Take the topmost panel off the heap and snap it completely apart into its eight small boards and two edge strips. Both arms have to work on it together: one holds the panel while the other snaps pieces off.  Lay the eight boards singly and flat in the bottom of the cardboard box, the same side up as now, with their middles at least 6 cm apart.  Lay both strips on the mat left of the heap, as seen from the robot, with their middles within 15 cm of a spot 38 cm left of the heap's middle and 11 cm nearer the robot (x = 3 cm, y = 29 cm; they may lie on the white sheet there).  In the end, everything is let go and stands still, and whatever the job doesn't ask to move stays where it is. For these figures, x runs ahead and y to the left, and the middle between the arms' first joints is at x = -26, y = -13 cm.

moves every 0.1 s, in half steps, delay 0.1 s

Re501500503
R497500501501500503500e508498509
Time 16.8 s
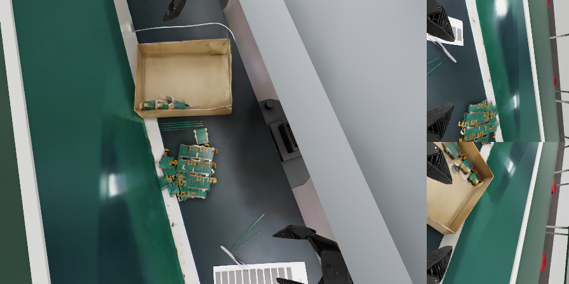C578 R444636377438558447434499575093e552630377 L530637204419558496496501600093e652599251

R493498502504500506500e515494520
R494496500506498506500e522490530
R492494497508496509500e527486540
R492494493507496511500e533482547
R494496487506496508500e536478550
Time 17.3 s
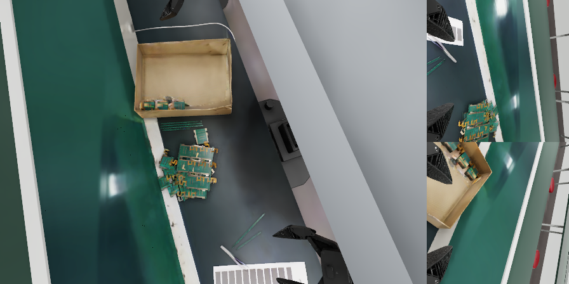C578 R441634376434555449434490575093e557627385 L530637204419558496496501600093e652599251

R498498480506496508500e537472554
R501500473504496508500e540468557
R507506465501496504500e537462559
R511508459497496501500e536458558
R516514457494498498500e532454557
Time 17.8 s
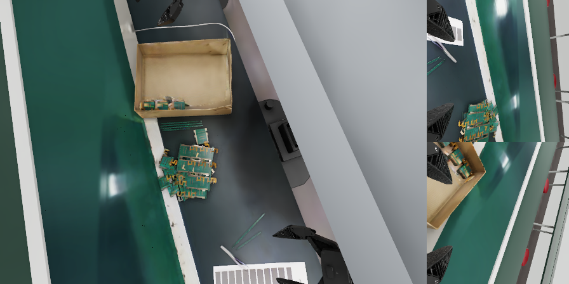C578 R440633369431550447433485573093e566619398 L530637204419558496496501600093e652599251

R523518457495500496500e529452554
R530524455494500492500e526452549
R533526456493500489500e519454544
R533528463493502489500e516454541
R534530467494504487500e511458535
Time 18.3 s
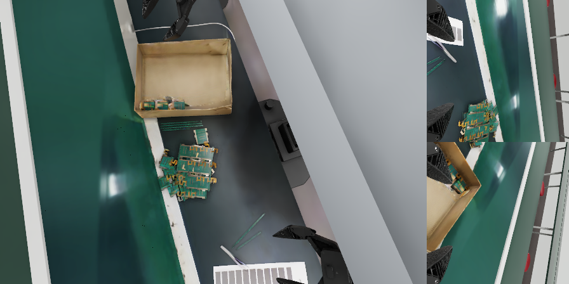C578 R446637358433550445435494576093e571608410 L530637204419558496496501600093e652599251

R534532473496504486500e508464528
R530526478497502489500e505470523
R524522485497502491500e505478516
R516512490497502495500e503486509
R508506496e501494504
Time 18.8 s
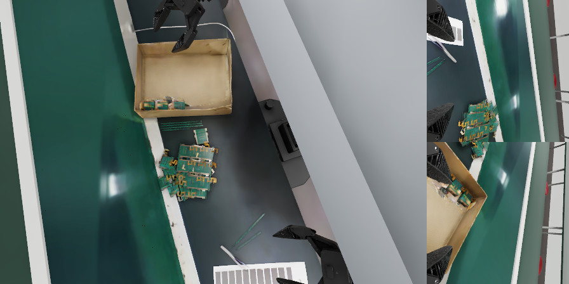C578 R452643354435554446437503578093e573601416 L530637204419558496496501600093e652599251

R503502497
hold
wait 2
R500500494e496500501
R492498479492502499500e491508497
R482496458482504498500e480520491
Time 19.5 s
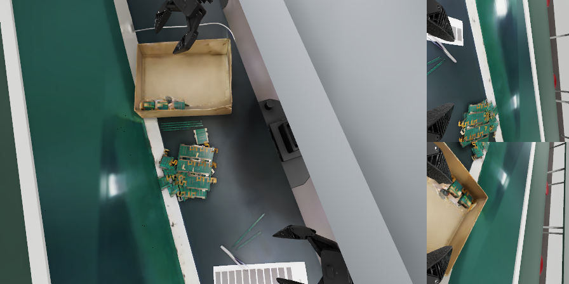C578 R451643351435553445438505578093e572602415 L530637204419558496496501600093e652599251

R473494441475508498500e471530486
R466490424470510496500e462536481
R466488405465510493500e451542475
R464486393462510487500e442544470
R465488383459510482500e433544465
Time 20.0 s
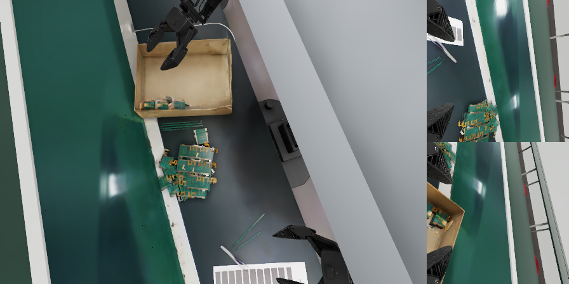C578 R443641331432540438447531579093e562610410 L530637204419558496496501600093e652599251

R467492376461512477500e425542460
R476502368466510470500e420538457
R488508363471506465500e413532452
R501518363477502461500e411524452
R517530365485498457500e409514451
